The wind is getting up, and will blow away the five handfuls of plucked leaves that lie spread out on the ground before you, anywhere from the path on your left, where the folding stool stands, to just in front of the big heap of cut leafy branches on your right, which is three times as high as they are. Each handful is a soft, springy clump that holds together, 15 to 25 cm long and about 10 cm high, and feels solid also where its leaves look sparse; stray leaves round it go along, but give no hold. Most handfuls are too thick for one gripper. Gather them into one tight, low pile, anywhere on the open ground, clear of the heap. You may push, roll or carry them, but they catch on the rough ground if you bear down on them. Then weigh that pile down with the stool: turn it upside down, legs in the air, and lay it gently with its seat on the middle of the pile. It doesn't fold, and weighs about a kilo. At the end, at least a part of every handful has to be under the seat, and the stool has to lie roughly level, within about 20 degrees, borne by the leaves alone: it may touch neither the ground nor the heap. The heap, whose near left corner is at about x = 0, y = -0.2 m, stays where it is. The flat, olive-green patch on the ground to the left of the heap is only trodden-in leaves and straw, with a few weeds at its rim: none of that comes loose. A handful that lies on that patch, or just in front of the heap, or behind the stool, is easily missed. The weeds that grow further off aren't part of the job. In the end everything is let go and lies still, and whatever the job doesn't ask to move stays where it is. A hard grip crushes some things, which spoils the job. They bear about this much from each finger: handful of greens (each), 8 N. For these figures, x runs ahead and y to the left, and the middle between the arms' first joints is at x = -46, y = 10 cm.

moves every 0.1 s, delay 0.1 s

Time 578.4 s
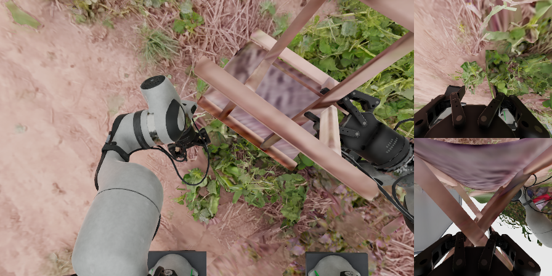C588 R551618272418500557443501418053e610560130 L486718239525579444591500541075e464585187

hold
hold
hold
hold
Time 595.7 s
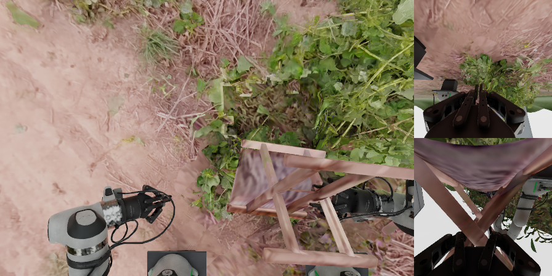C588 R574676211403483515484508402053e630574171 L465712202578562509489499599007e449564152

R505449491498499499490 L539524510499504498500
R505454492 L535521511499503498500
R505462495 L535522511499504498500
R505471499 L533521511499504498500
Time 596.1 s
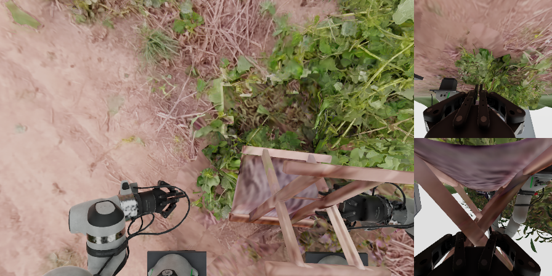C588 R574667208402486513486507401053e626567159 L476716205580560507491499600007e450567158

R506479502 L530521513499503498500
R507483504499501503490 L524519511499503498500
R508484506499501504490 L520518510499503498500
R509483506499501504490 L517516509
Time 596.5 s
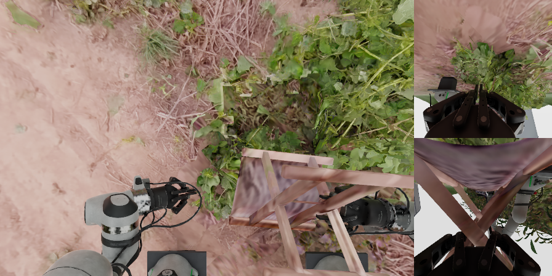C588 R573665207402488513486507401053e625565154 L485719207582558505494500600007e451569164

R508483506500501504490 L515515509
R506484505501500503490 L514514508
R504488504 L512513507
R501494502 L511512507500502500500
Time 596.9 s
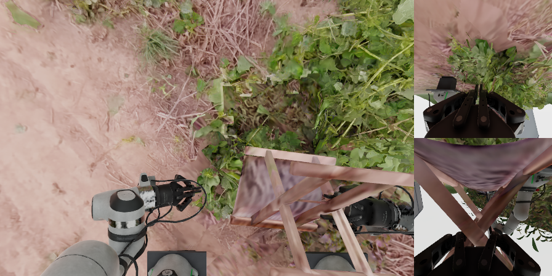C588 R575661208402485514485506401053e625564153 L489720208582556504495500600007e451571167

L511512507
L511512507
R499503499 L509512506
R499502500 L507512505
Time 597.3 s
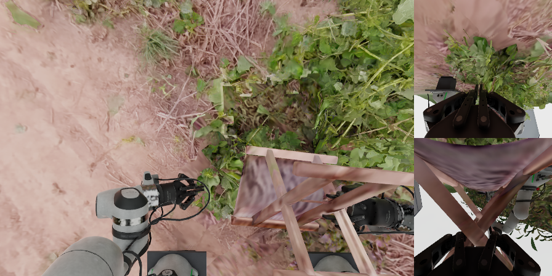C588 R575660208402485513485507401053e625564152 L492721209583556504495499600007e452571169

R499502500 L504511504
R499502500 L503510504
R499502500 L503509504
R499502500 L503509504
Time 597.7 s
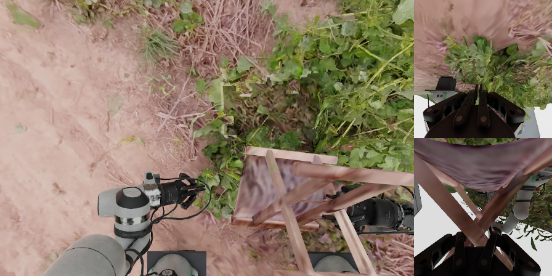C588 R575660208402485513486507401053e625564152 L493722209583556504496499600007e452572170

R499502500 L503508503
R499502500 L502507502
R499502500 L501504501
R499502500
